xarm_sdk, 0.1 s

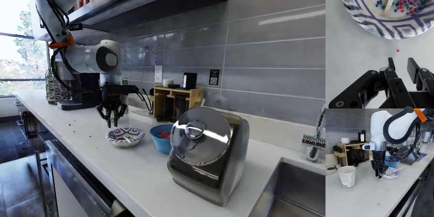R 509 82 43, -2 -1 -100, -92 39 1, 27. Camera -6 -442 280, 86 46 -22, 48 -88 3
arm.set_servo_cartesian([509.0, 81.7, 43.4, 179.1, -1.2, -112.9])
arm.set_gripper_position(255)

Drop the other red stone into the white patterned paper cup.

arm.set_servo_cartesian([504.2, 76.8, 30.3, 180.1, 0.0, -110.5])
arm.set_gripper_position(258)
